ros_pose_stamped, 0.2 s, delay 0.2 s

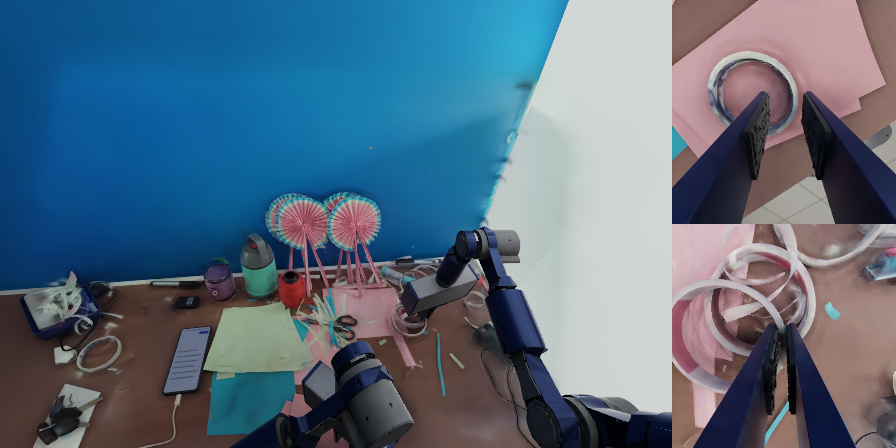R 605 -230 34, 20 3 -98, 33 -94 4, 6. L 319 -25 58, 3 0 -100, -63 -78 -2, 24. Base. Camera 115 -2 725, 78 0 -63, 0 -100 0
right_pose: {position: {x: 0.6049, y: -0.2297, z: 0.0343}, orientation: {x: 0.980, y: 0.169, z: 0.104, w: 0.001}}
right_gripper: {position: 0.0057}
left_pose: {position: {x: 0.3186, y: -0.0250, z: 0.0576}, orientation: {x: -0.942, y: 0.335, z: -0.017, w: 0.004}}
left_gripper: {position: 0.0238}
base: {forward: 0.0000, left: 0.0000, turn_left: 0.000}

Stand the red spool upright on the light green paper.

right_pose: {position: {x: 0.5751, y: -0.2162, z: 0.0898}, orientation: {x: 0.981, y: 0.167, z: 0.102, w: 0.002}}
right_gripper: {position: 0.0000}
left_pose: {position: {x: 0.3972, y: 0.0124, z: 0.1054}, orientation: {x: -0.963, y: 0.251, z: -0.096, w: -0.017}}
left_gripper: {position: 0.0545}
